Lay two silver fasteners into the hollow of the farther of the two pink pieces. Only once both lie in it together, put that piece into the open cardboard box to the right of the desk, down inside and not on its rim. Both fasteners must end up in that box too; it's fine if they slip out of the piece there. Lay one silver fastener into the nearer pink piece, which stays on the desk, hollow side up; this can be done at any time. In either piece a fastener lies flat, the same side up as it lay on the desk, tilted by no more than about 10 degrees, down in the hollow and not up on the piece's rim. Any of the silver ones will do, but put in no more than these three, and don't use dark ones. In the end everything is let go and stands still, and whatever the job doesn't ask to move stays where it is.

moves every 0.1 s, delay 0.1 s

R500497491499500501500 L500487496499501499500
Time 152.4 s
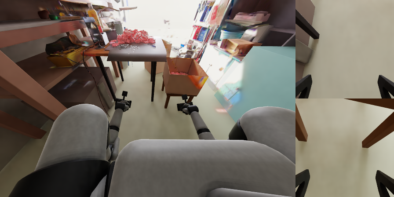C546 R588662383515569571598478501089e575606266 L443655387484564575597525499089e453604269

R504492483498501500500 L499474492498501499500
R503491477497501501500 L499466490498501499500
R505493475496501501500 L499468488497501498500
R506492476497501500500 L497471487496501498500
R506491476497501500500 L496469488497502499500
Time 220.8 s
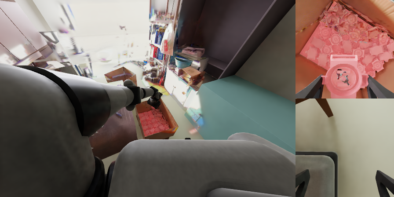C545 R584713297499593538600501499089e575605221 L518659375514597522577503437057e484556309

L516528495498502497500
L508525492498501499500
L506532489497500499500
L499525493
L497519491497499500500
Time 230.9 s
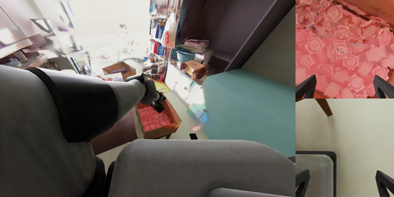C546 R586689292500593537600500500089e580598204 L525661366519596519570501429077e493547308

hold
hold
hold
hold
hold
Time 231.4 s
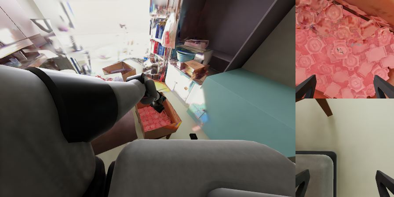C546 R586689292500593537600500500089e580598204 L525661366519596519570501429077e493547308

done
